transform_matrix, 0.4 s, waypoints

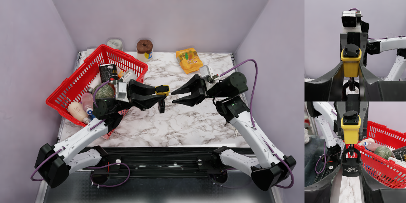R 175 -43 411, -10 99 9, 99 10 6, 31. L 166 15 448, 7 -84 55, -99 -11 -4, 25. Camera -151 56 973, 47 -2 -88, 0 -100 2
right matrix: -0.055 0.993 -0.103 0.175 -0.097 0.097 0.990 -0.043 0.994 0.065 0.091 0.411; gripper: 0.031
left matrix: -0.097 -0.993 0.067 0.166 0.539 -0.109 -0.835 0.015 0.837 -0.045 0.546 0.448; gripper: 0.025

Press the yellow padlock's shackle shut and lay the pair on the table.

right matrix: -0.017 0.992 -0.127 0.172 -0.056 0.126 0.990 -0.040 0.998 0.024 0.053 0.408; gripper: 0.030
left matrix: -0.090 -0.993 0.071 0.167 0.532 -0.108 -0.840 0.014 0.842 -0.038 0.538 0.444; gripper: 0.000
